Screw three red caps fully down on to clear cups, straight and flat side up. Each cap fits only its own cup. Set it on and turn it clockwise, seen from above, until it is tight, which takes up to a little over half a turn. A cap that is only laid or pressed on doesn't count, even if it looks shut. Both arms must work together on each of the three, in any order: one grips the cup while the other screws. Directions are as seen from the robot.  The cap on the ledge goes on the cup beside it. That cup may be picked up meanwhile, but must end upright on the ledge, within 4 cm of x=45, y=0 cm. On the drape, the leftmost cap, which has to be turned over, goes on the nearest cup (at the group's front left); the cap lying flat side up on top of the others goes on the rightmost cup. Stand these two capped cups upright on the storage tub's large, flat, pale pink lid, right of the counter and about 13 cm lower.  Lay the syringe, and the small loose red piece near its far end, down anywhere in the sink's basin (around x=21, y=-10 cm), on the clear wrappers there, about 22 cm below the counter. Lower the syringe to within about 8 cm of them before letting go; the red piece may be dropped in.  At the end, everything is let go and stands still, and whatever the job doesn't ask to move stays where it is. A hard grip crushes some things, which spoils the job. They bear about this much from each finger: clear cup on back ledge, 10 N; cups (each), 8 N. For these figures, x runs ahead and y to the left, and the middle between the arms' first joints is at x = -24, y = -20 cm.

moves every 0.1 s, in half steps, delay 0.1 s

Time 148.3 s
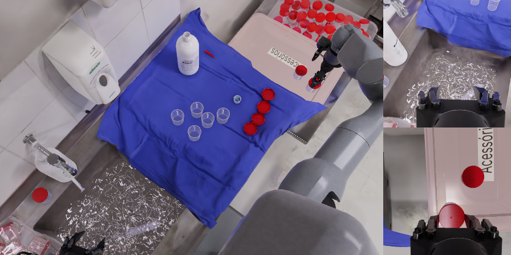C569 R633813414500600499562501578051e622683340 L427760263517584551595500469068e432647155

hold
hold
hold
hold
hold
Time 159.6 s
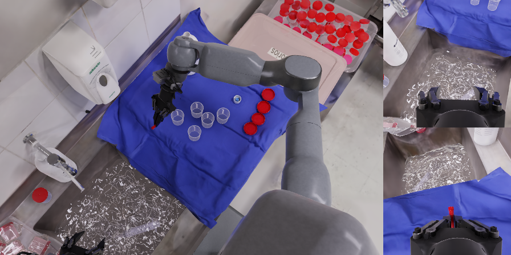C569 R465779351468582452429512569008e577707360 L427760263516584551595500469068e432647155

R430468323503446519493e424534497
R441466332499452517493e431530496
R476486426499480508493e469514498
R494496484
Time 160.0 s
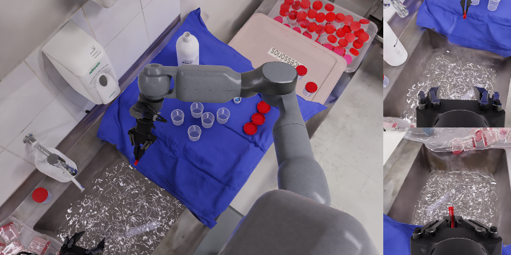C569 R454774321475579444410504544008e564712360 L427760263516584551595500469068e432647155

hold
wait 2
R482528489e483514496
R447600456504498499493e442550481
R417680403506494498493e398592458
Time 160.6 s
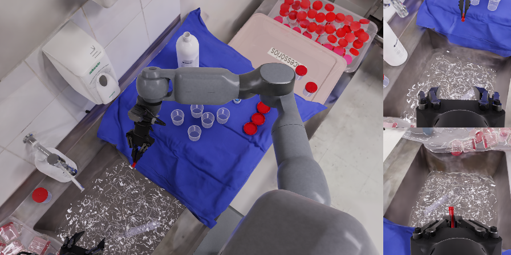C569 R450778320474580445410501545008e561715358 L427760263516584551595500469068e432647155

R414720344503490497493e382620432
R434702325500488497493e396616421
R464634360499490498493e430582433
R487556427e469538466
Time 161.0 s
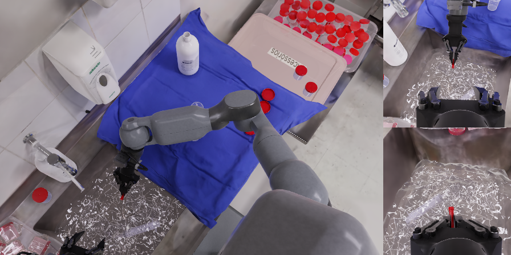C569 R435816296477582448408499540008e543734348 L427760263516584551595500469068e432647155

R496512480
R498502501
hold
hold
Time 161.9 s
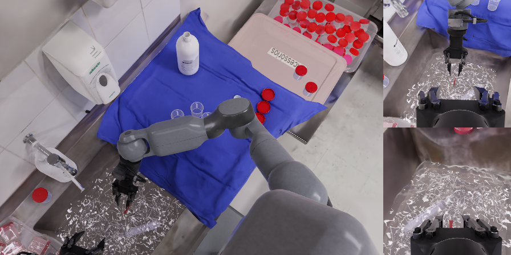C569 R434820290477582447408500539038e540738344 L427760263516584551595500469068e432647155

hold
hold
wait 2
R500488500
R500476500
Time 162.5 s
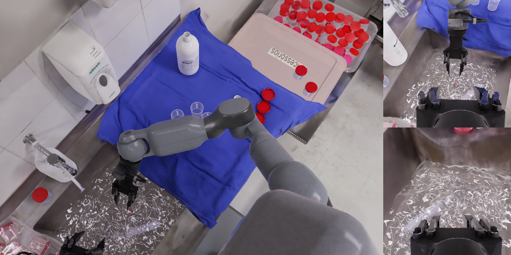C569 R434820290477582447408500539044e540737345 L427760263516584551595500469068e432647155

R501468502
R501470502
R501472502
R501470502
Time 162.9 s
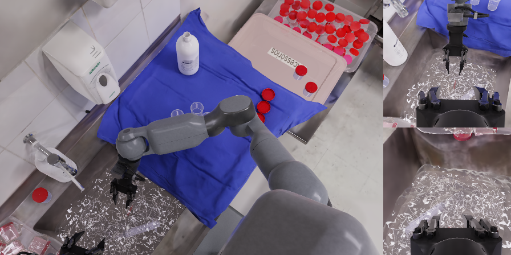C569 R433815290477582447408499539044e540736346 L427760263516584551595500469068e432647155

R501468502
R501470502
R503482500
R503494500
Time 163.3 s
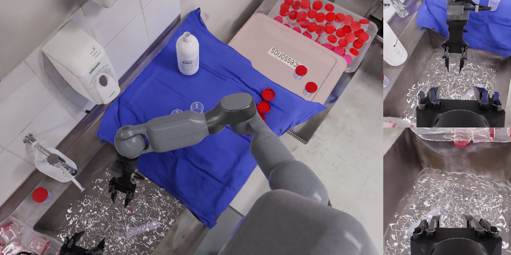C569 R433809290477582447408499539044e540734347 L427760263516584551595500469068e432647155

hold
hold
hold
hold
hold
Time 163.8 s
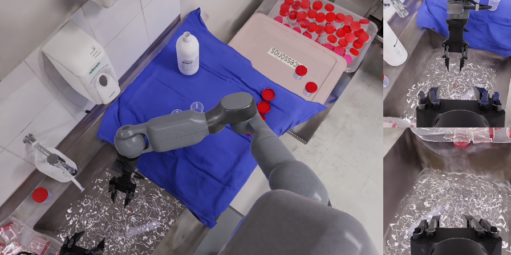C569 R433809290477582447408499539044e540734347 L427760263516584551595500469068e432647155

hold
hold
hold
hold
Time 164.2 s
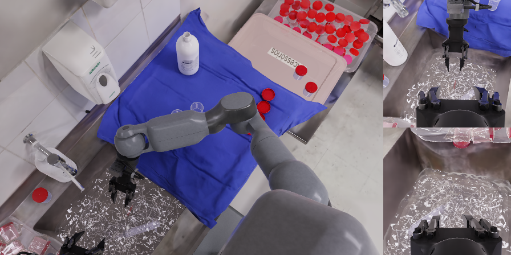C569 R433809290477582447408500539044e540734347 L427760263516584551595500469068e432647155

hold
hold
hold
hold
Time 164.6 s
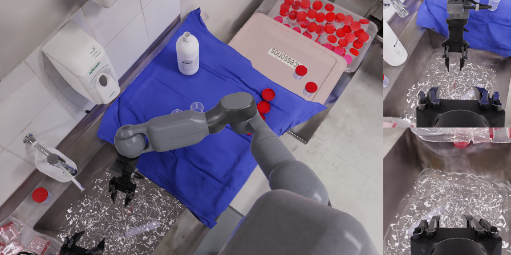C569 R433809290477582447408500539044e540734347 L427760263516584551595500469068e432647155

done
